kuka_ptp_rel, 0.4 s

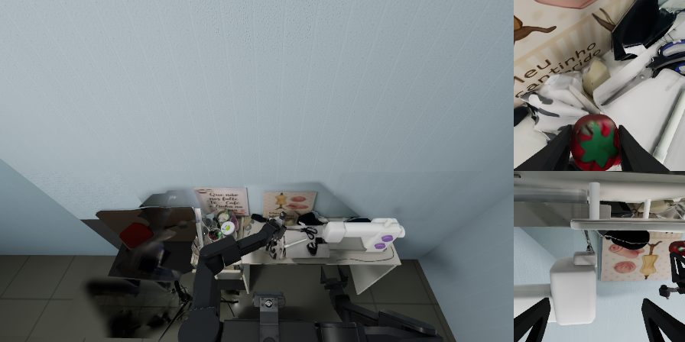R joints -7 64 68 -112 109 42 44, 335 -322 116, 99 9 -10, -9 100 0, 82. L joints 58 -9 -80 74 60 25 -44, 552 -80 140, 52 -41 -75, -62 -78 -1, 41. Camera -42 7 1292, 67 4 -74, 2 -100 -3

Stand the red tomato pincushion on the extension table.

R: GRIP(83.4)
L: PTP_REL {A1 -0.65, A2 3.34, A3 -1.25, A4 -5.19, A5 -0.23, A6 -3.55, A7 2.38}
L: GRIP(35.9)
